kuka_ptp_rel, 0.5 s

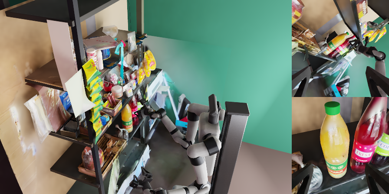R joints 8 -14 16 -139 -17 62 4, 552 -364 -131, 77 -51 -38, -55 -83 0, 76. L joints 21 9 36 -125 39 71 -74, 459 195 -187, 53 -83 16, -56 -20 81, 81. Torso joints 483. Base. Camera 249 1354 1197, 12 -82 -56, -99 -14 0

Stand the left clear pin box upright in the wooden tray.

R: GRIP(75.9)
L: GRIP(79.9)
SET_base({forward -0.6, left 12.5, turn_left 1.15})
